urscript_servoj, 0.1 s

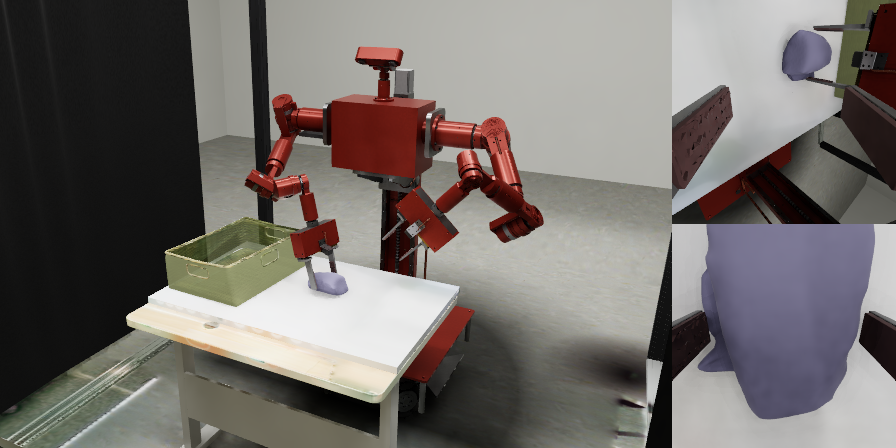R joints 155 -104 -130 -54 42 99 -34, 407 -3 34, 6 25 -97, 98 -18 1, 93. L joints -131 -63 119 -105 -81 95 -49, 417 229 191, -4 -68 -73, -4 -73 68, 66. Camera 1910 840 843, -83 -44 -34, -47 88 0
servoj([2.7037, -1.8115, -2.2723, -0.9381, 0.7265, 1.7253, -0.5887]) # right
rq_move(4) # right
servoj([-2.2844, -1.1062, 2.0746, -1.8331, -1.4155, 1.6543, -0.8548]) # left
rq_move(76) # left

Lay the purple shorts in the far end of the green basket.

servoj([2.6887, -1.8231, -2.2418, -0.9331, 0.6881, 1.7293, -0.6077]) # right
rq_move(116) # right
